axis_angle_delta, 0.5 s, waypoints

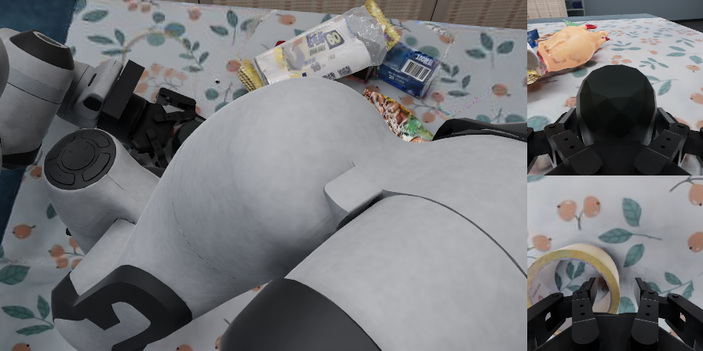R 370 120 34, 0 0 -100, -98 -17 0, 44. L 573 61 18, -24 -89 -40, -97 26 0, 85. Camera 87 -67 886, 47 3 -88, 6 -100 0

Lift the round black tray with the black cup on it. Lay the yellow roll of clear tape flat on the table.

right position: 0.1 0.0 -0.1; rotation: -0.15 -0.29 -0.94 0.6; gripper: 0.4
left position: 0.0 -0.1 -0.1; rotation: 0.81 0.58 0.07 0.6; gripper: 4.5
